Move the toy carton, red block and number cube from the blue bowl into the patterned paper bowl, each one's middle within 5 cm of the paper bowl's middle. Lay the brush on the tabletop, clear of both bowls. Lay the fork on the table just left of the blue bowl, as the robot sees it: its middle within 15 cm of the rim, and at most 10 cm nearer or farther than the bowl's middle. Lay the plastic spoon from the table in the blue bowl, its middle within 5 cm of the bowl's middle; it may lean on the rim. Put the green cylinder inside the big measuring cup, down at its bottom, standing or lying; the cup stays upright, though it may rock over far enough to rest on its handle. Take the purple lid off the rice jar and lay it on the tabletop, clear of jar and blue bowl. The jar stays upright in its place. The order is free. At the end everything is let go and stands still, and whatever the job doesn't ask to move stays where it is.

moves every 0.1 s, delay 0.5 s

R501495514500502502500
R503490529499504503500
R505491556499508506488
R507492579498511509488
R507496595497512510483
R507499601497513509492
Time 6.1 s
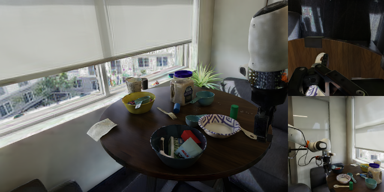C523 R586584359520598510434521428088e672488292

R505501599496513508486
R502501596496512508493
R498506581496510508490
R495511568496508507500
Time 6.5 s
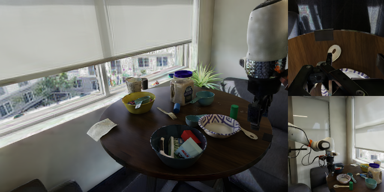C523 R590582380512599507424513436072e669487298

R494518548496505505500
R493522533497503504500
R492521520498502503500
R493518512499501503500
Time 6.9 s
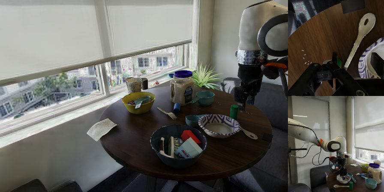C523 R593583404505600504416506446060e663487309

R495513507
R496510505
R498506503
R499503503
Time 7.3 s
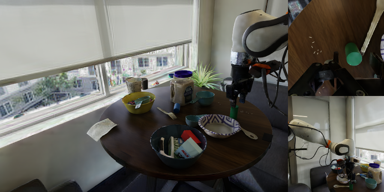C523 R593589415502600501413503450057e657488319

R499501502
hold
hold
R500500498499500502460
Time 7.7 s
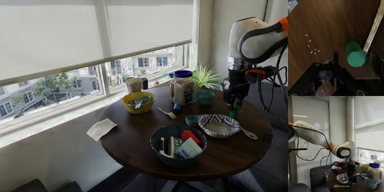C523 R592593416502600501413502451057e655489322

R500500495499499501460
R501500495500499501460
R501499496500499501460
R500499496500499501465
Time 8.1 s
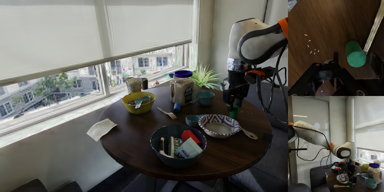C523 R591594417502600501413502451057e655489322

R500498496500499501471
R500482498500499501471
R499466499500499501471
R492449516500498501490
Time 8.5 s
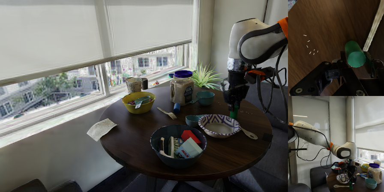C523 R591594416501600500413501451029e655489322

R486437531499497500490
R477448553499495499490
R470466570498494499490
R465487582497493498490
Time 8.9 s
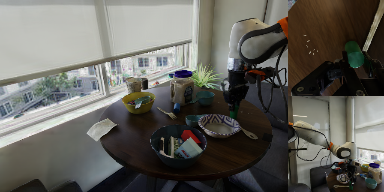C523 R591591417500600501413500451029e655489322

R461500589496493498490
R463505583496493498490
R466503574496494498490
R476501550497496498490
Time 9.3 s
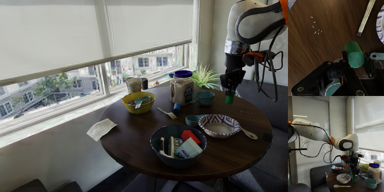C523 R585574429498600504415500447029e651492329

R485498530497498498490
R491496514
R496494506
R498494502
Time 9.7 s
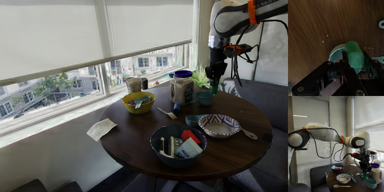C523 R577575449499600502419500442029e643500343

R499495501
R499497501
hold
hold
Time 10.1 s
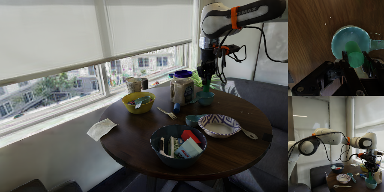C523 R573575456500600501420500440029e637508353

hold
hold
hold
hold
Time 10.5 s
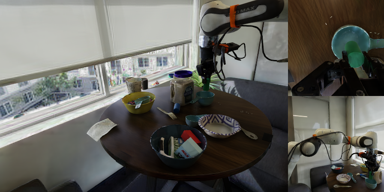C523 R573574456501600500420500440029e636510354

hold
hold
hold
hold
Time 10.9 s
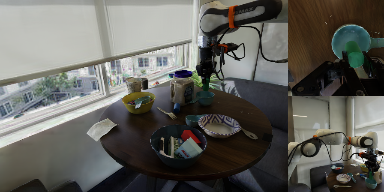C523 R573575457501600499420500440029e636510355

R500511497
R500523496
R500533496
R500539498
R500537499
R500532499
R500526500
R500521500
R500517501
R500515501
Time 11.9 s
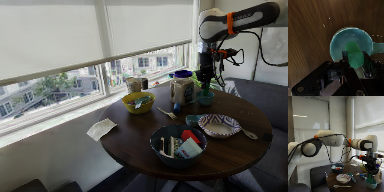C523 R573585456501600498420500440029e636510355

R500511501
R500508501
R499505502
R499504502
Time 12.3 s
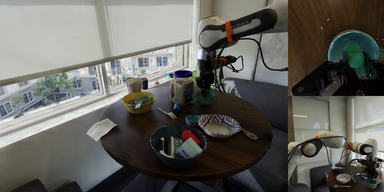C523 R573590455502600498420500440029e636510355

R499504502502500501514
R499504502502500501513
R500503501502500501513
R501502500501501501507
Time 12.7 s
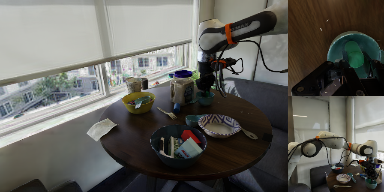C523 R573591455502600498420500440029e636510355

R502500498
R502498498
R502497498
R502497498
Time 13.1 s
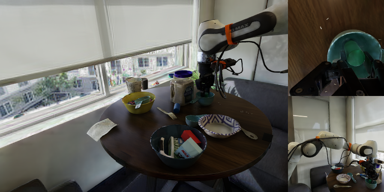C523 R573592456501600499420500440042e636510355

R502498499
hold
hold
hold
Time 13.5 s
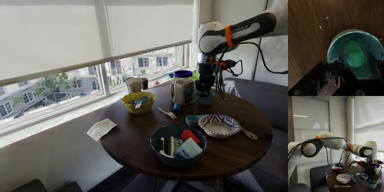C523 R573593456500600500420500440042e636510354

hold
hold
hold
hold
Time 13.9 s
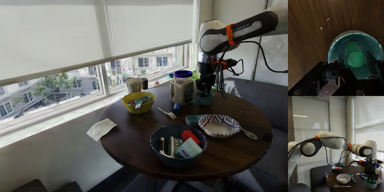C523 R573592456500600500420500440042e636509354

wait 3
R499485501
R499469501
R499444500
R501424498
R497412498499499499500
R493408500500499500500
R470424503504496503495
R449442507509494507495
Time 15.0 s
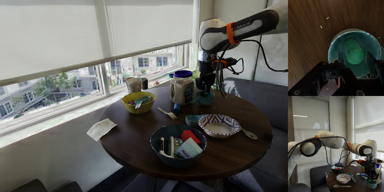C523 R573587456499600501420500441042e637509354

R427473510512491509491
R415496512513490509500
R421512513512491508494
R433520514510493506500
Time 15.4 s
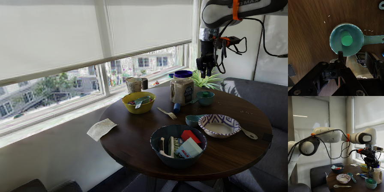C523 R571559455497600503420499440042e636508353

R459524513507496503500
R480526512504498500500
R494524510503500499500
R500522508502500498500
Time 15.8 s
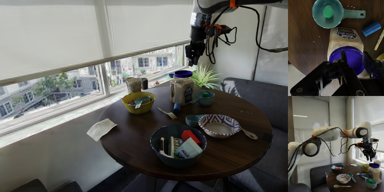C523 R549552455485598514426498432033e632511353

R502519505502500498500
R503516504502500497500
R504511503502500497500
R504507502501500497500
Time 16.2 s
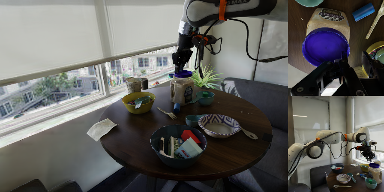C523 R538559457480596517429498430031e628514354

R505503502501500497500
R505502502502500497500
R505502502502500497500
R505502502502500497500
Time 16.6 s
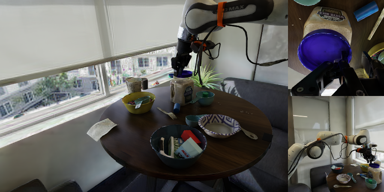C523 R538563458480596518429498430031e628515354

R504502502
R503501501
hold
hold
hold
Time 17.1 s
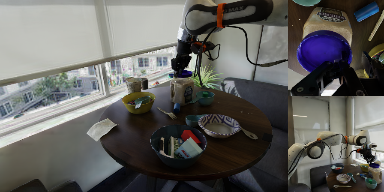C523 R538564458481596518429499430031e628515354

hold
hold
hold
hold
